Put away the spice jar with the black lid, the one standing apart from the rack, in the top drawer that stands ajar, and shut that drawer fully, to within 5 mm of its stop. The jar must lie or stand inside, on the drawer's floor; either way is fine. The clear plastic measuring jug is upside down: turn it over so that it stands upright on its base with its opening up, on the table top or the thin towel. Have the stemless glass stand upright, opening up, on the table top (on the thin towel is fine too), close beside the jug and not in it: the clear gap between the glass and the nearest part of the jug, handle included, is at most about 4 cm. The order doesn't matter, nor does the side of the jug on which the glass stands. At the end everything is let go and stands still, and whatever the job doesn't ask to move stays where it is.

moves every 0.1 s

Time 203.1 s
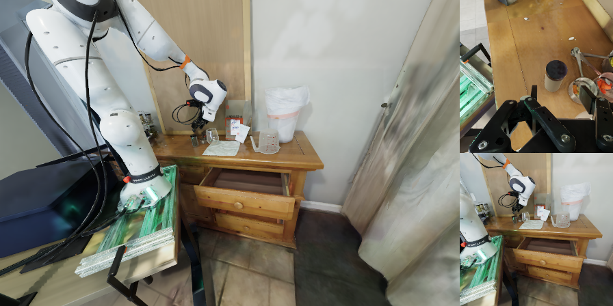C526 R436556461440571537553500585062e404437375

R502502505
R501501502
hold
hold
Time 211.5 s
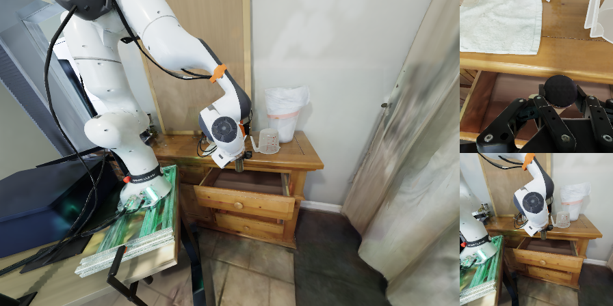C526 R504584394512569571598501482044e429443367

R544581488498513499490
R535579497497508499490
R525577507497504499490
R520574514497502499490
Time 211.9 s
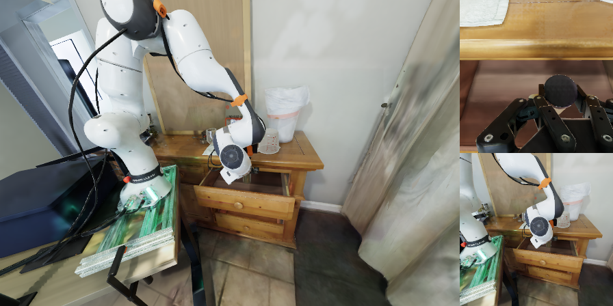C526 R512604394518569570596502473044e449455370

R517567519497501498490
R516562521496501498490
R516554523496501498490
R516548525496501498490
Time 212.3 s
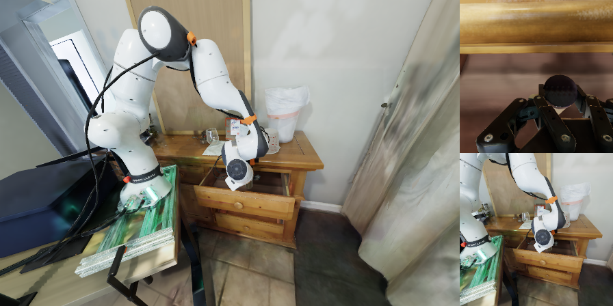C526 R515619402518569571596503473044e460466374

R514540521496500498490
R512535517496500498490
R509532509495500498490
R507530504495501498490
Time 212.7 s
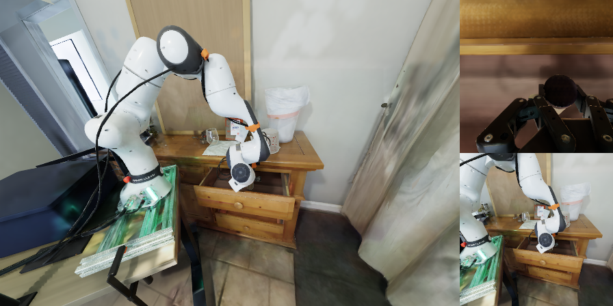C526 R518627408518568571596503473044e465473376

R505527500495501498490
R504524499496501498490
R503519498496501498490
R503514497496501498490
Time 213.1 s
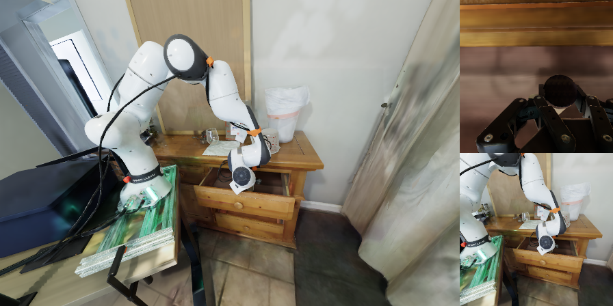C526 R518632409518569570596502473044e468477377

R502511497496501498490
R502508497496501498490
R502508497496501498490
R501508497496501498490
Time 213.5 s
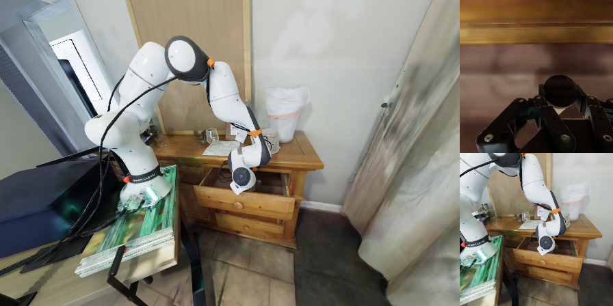C526 R519632408519569570596501473044e468478377

R500507498497500499490
R499505499
R500503500
hold
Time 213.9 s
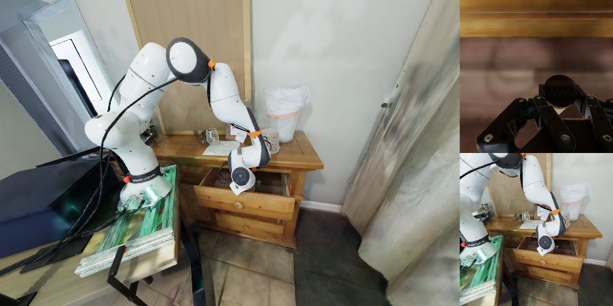C526 R519634408519571568596500473044e468478378

hold
hold
hold
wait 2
R500500499500500500529
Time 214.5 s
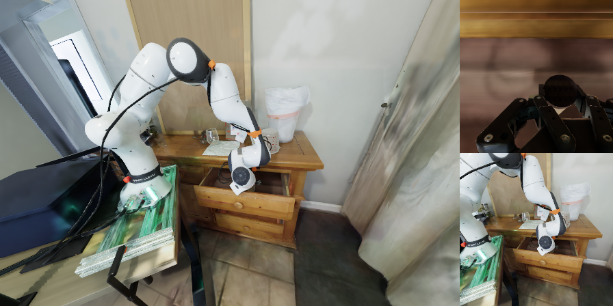C526 R519634408519571568596500473044e468478378

R500500499500500500528
R500500499500500500529
R500500499500500500521
R499500499500500500512
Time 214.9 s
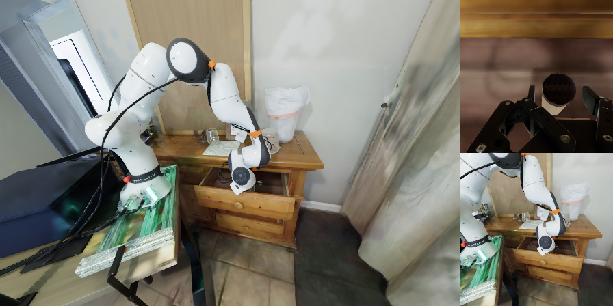C526 R519634408519571568596500473071e468478378

hold
hold
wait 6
R496487488
R492475476
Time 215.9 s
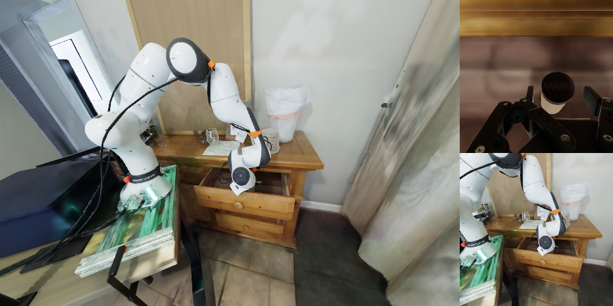C526 R519634407520571567596500472072e468477377

R487460465
R483447459
R477435455
R471428453504500501500
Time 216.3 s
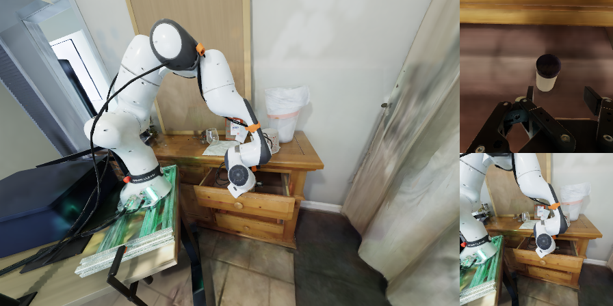C526 R517625393520573565596497473072e463470372

R463431448506500501500
R457436445509500501500
R452457440514500500500
R450478436518501499500
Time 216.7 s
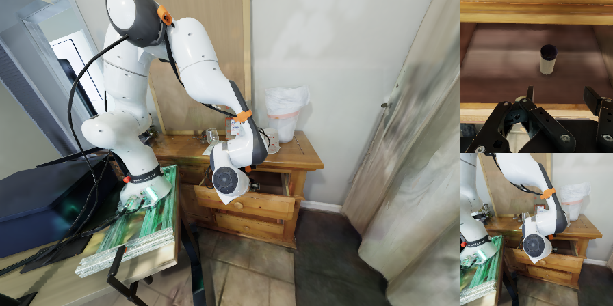C526 R508610373522569569596498472072e455460362

R453508445519500497500
R458532455518499497500
R471554480513497499500
R483569501509496500500
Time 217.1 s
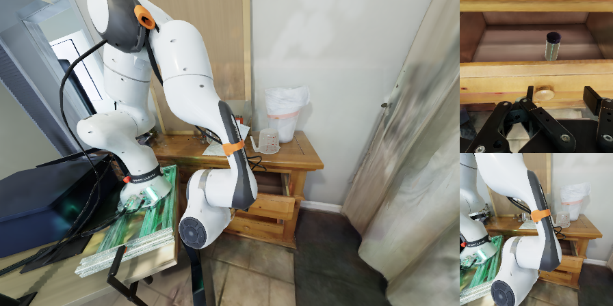C526 R496616358527558577595498468072e459467349

R497564524506494501500
R508553539505495501500
R515534547504497500500
R518519547503498500500
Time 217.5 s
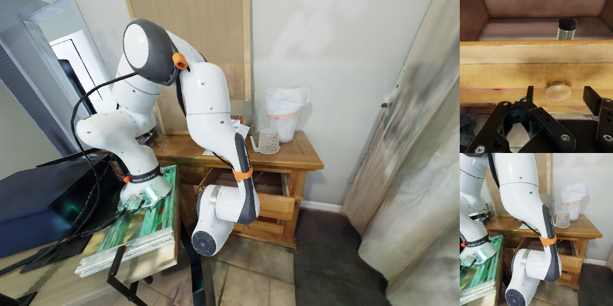C526 R496631368524555580596500472072e468481348

R521509553
R522503558
R524500569
R524498577
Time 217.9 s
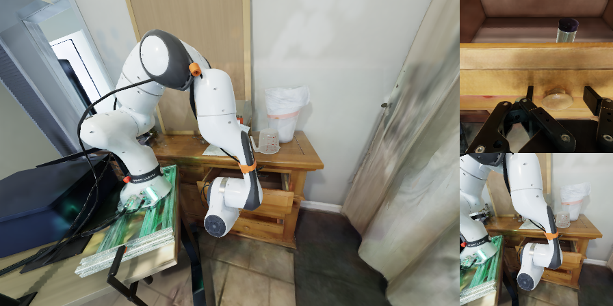C526 R501634382524555580596499472072e470482355

R523497580
R522496579
R519495567
R516495555
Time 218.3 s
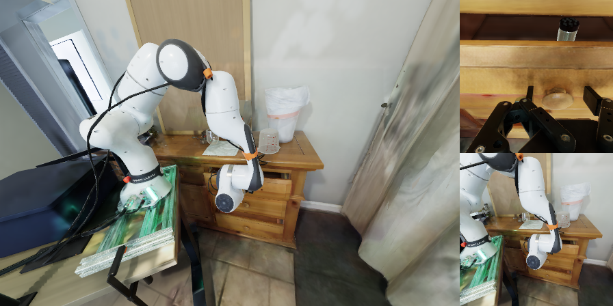C526 R507634403524555580596498473072e471482364

R512495543
R510495534
R508495527
R508495523
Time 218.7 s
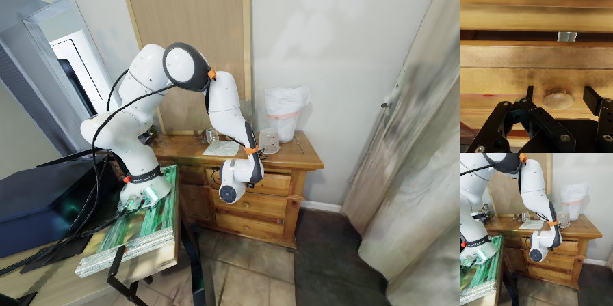C526 R509634411524555580596498473072e471482368

R506495518
R505495515
R505495514
R505495514
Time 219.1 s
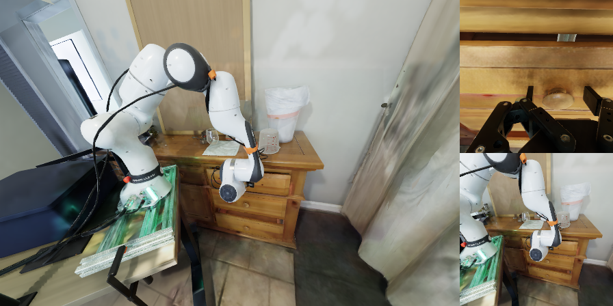C526 R509634412524555580596498473072e471482368

R505495514
R505495514
R505495514
R505494514
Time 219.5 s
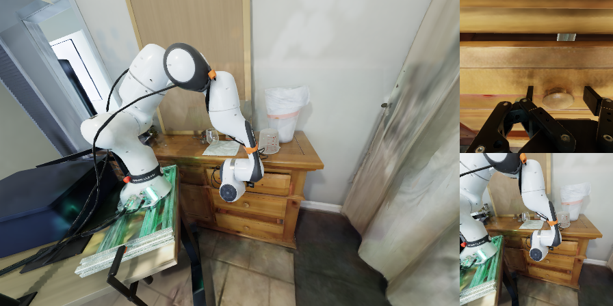C526 R509634412524556580596499472072e471482368

R505494514
R505494514
R505494514
R505494514
R505494514
R501485500
R497476485
R498456469505497499495
R498438453508494497495
R506421447514490494486
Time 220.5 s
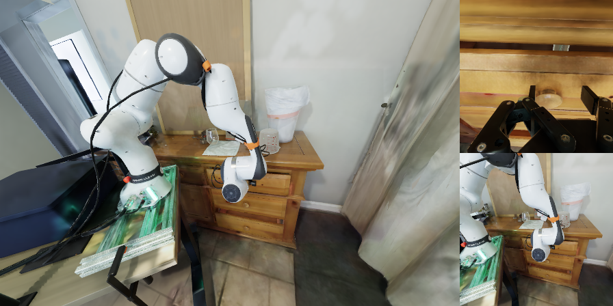C526 R512626406521552583597497477065e469478365

R512411448519487491489
R517407454522485490481
R521410461523483489489
R524414470523481489480
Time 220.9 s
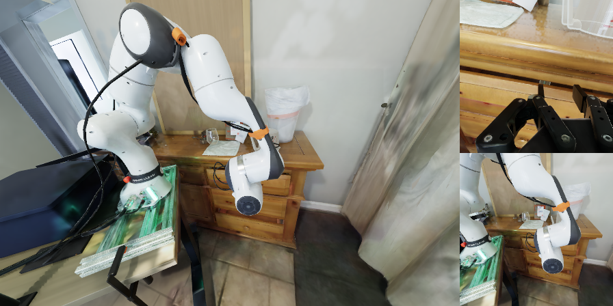C526 R520598394515531594599488488045e463471354

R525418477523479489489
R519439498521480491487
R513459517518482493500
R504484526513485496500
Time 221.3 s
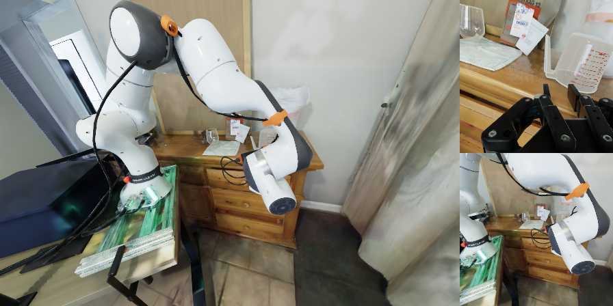C526 R529577395502511599597477501031e463472350

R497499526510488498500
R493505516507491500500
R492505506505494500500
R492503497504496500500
